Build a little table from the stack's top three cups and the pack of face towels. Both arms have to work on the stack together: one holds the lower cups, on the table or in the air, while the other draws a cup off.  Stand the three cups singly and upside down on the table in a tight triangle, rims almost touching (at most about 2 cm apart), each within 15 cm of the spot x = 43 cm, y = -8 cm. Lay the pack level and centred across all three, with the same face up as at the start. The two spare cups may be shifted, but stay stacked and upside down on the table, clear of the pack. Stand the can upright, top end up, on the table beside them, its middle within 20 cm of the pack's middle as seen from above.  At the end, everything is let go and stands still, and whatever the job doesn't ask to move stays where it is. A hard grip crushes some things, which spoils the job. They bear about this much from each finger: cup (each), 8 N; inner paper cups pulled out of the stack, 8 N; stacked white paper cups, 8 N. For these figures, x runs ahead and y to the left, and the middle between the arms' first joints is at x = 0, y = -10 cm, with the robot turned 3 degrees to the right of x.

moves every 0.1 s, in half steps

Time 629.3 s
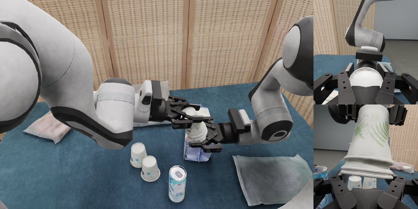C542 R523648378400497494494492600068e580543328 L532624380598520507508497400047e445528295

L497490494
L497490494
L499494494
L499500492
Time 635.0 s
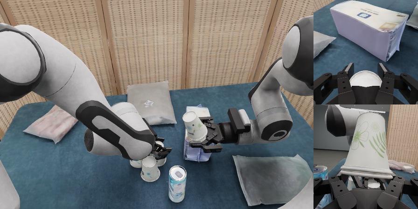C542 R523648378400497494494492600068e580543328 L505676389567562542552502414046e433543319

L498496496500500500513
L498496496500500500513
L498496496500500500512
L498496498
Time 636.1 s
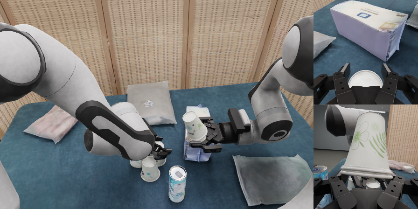C542 R523648378400497494494492600068e580543328 L505676389566562542551503414059e433542318

L493472493
L489440487501506492519
L488414481501512486519
L499378472505532468517
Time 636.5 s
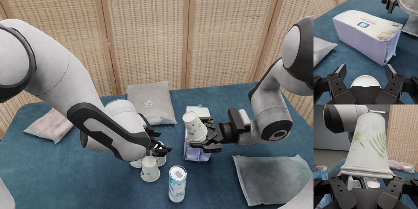C542 R523648378400497494494492600068e580543328 L505667389571558540549501413076e432538312

L506358462509546455500
L517348454509554449500
L524348448507556448500e523466434
L539362450504548458500e533474451
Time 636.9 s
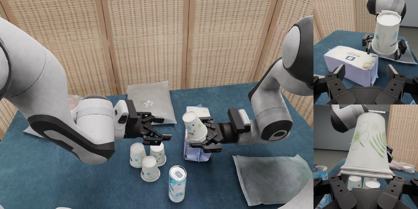C542 R523648378400497494494492600068e580543328 L507644384592532523525497403078e433531299

L551376453503542468500
L562410466502530480500
L569432479501524488500
L573460492500516496500
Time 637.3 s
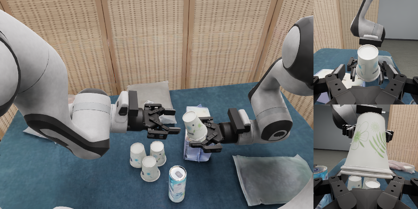C542 R523648378400497493494492600068e580543328 L515631378597520511512497401078e438528295

L578474502500510498500
L579482510
L579488518
L566490521
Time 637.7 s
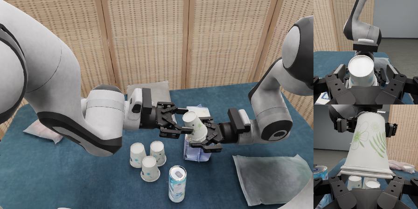C542 R523648378400497494494492600068e580543328 L525629376598521507507498400078e441528295

L554490522
L542492524497498494500
L535492526497498492500
L530494525497498492500
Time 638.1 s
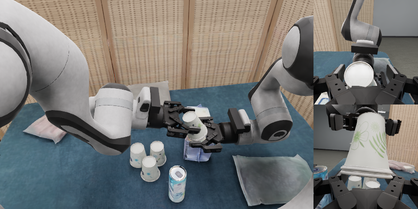C542 R523648378400497493494492600068e580543328 L530629376597523506507498400078e442528295

L524492525497498492500
L520492524497498492500
L518492522497498492500
L518492522497498492500
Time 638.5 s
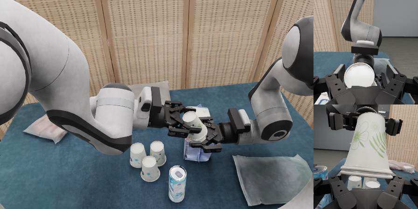C542 R523648378400497493494492600068e580543328 L531629377597523507507498400078e441529296

L518494522497498492500
L516494520497498492500
L513498513497500492500e483512526
L505500507497500494500
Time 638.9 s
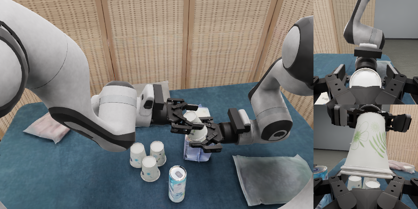C542 R523648378400497493494492600068e580543328 L533628379598520507508498400078e439530299

hold
L496502498
L496498498
L496496496
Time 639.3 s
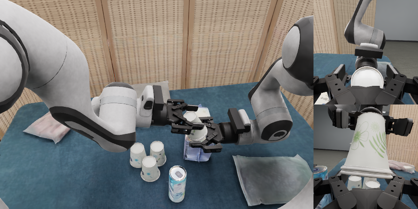C542 R523648378400497493494492600068e580543328 L533629380598519507508496400078e438531301

L498496496
L498496496
L498496496
L498498498
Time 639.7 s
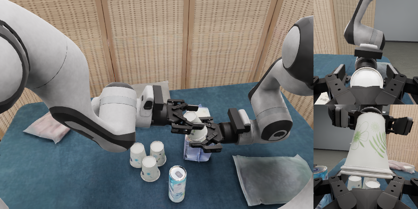C542 R523648378400497493494492600068e580543328 L533628380598518507508496400078e438531301

L496498498
hold
hold
hold
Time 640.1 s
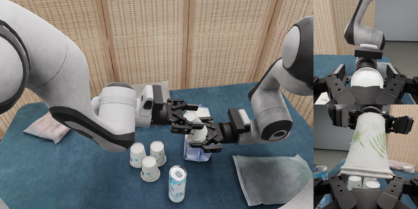C542 R523648378400497493494492600068e580543328 L533628380598518507508496400078e438531301

hold
L498502496
L499504494
L501504494
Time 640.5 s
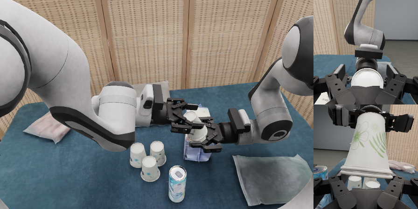C542 R523648378400497493494492600068e580543328 L533628380598519507508498400078e439530300

L500504496
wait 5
L504500502
L506498503
L508498503
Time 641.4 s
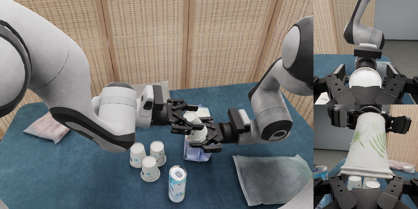C542 R523648378400497493494492600068e580543328 L533628379598519507508497400078e440530300

L506500505
L504500504
L503500506
L503500506
L503500506
L503500506
L501500506
L501500506
L502500504
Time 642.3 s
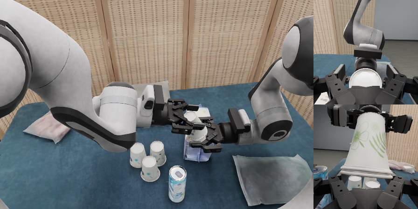C542 R523648378400497493494492600068e580543328 L534628379598519507508497400078e440530300

hold
hold
hold
hold
L502500500498500498466
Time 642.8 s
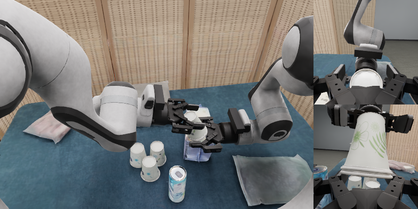C542 R523648378400497493494492600068e580543328 L534628379598520507508497400077e440530300

L502500500498500498466
L502500500500500498468
L502500500500500498484
hold
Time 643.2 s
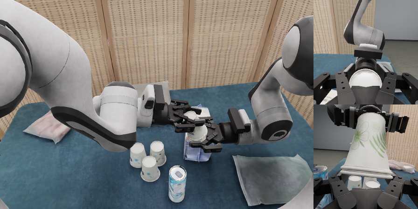C542 R523648378400498494494493600068e580543328 L534628379598519507508496400044e440530300

hold
hold
hold
hold
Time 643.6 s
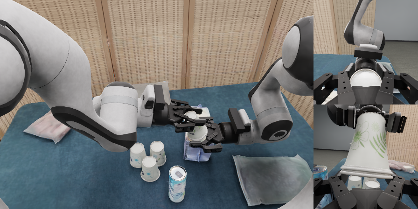C542 R523648378400498494494493600068e580543328 L534628379598519507508496400044e439530300

hold
hold
hold
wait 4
R500500500500500500517
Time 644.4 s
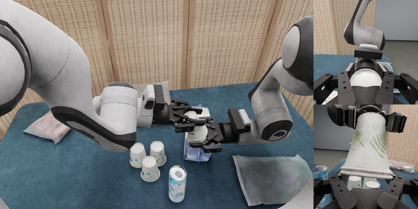C542 R523648378400498494494493600068e580543328 L534628380598519507508497400044e439530300

R500500500500500500517
R500500500500500500516
hold
hold
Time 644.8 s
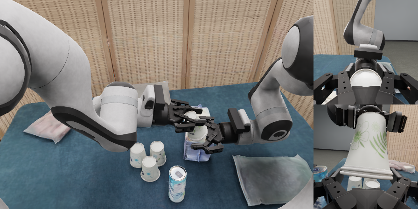C542 R523648378400498493494493600085e580543328 L534628379598519507508497400044e439530300

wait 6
R516502502
R530504503
R555506508502500498500 L484496500
R575508512504498498500 L468490499
R587506535513496491500 L444484498
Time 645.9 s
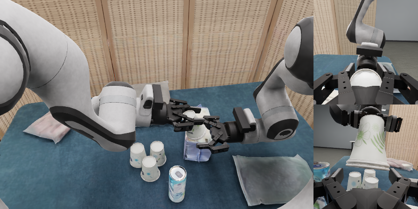C542 R530649379400500494494491599085e581543328 L532627381598518508509497400044e438530300

R591504556522494484500 L422478492500502504500
R585508593539490470500 L402496498499504512500
R580512623553486459500 L387516500500506522500
R575526643562482448500 L371544519497506530500
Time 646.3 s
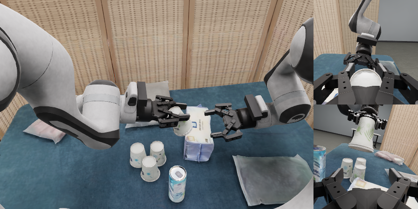C542 R541648390401513493490479597085e583543328 L522626384598517510511498401044e437530298

R573536650566480445500 L362562534496504534500
R570550652568480443500 L358574551496504538500
R569564650566480445500 L358580566494502536500
R568582642562480446500 L363582574494502534500
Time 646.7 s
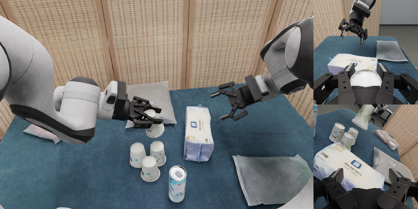C542 R554650415412547498472450582085e581544329 L498637392592537511512500401044e431531300

R566596636558480450500 L365586578495502530500
R558600617549482457500 L367590579493502529500
R550598600540484464500 L369592579493502529500
R537584572529486473500 L394596567493502525500
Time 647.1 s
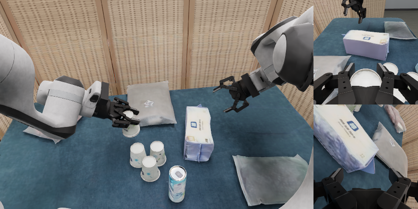C542 R562659432423564507456440566085e580549334 L476650402586550513514502401044e421538307

R527570553520488480500 L416598557494504521500e469558569
R517552532511490487500 L452602537494504515500e477558566
R512540519507492491500 L476606522495506512500
R509534511503494494500 L493590511497506510500
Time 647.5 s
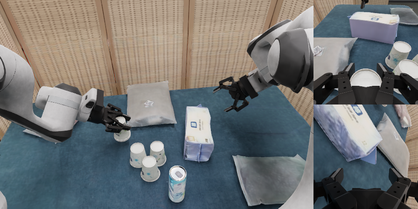C542 R564662437426567509451438562085e579552337 L469663408583554513515501401044e415545315

R507532507503494494500 L495574506497508508500
R506532505501494494500 L491552505499508508500
R506532505500494496500 L487538505499508508500
R503530506 L485522506501508508500
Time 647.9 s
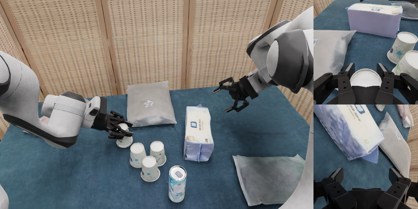C542 R564663437427568508450438561085e579552337 L470673408583554512515499401044e412552320

R503524506 L487512505501508508500
R502514504 L487506505501508508500
R502502502 L488504503501508508500
R500494500 L488504501499508508500
